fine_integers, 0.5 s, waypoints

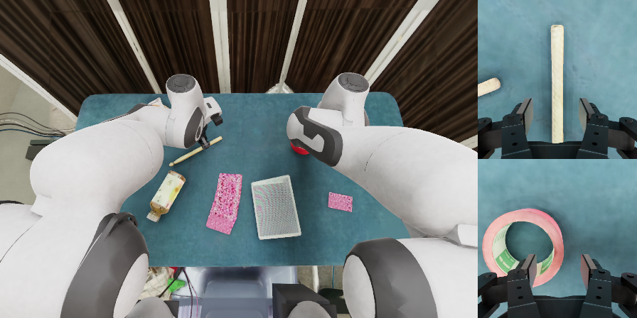R 586 -274 97, -1 0 -100, -100 -1 1, 44. L 600 128 68, 0 1 -100, -84 -54 0, 45. Camera 239 -22 846, 35 1 -94, 2 -100 0
58603,-27383,9749,22294,-22036,-62,4365,59967,12767,6803,-27508,15053,50,4499

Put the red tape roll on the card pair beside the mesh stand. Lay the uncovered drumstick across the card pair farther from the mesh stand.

58412,-27515,5065,22299,-22045,-55,4367,59090,13864,2833,-27531,15039,14,4503
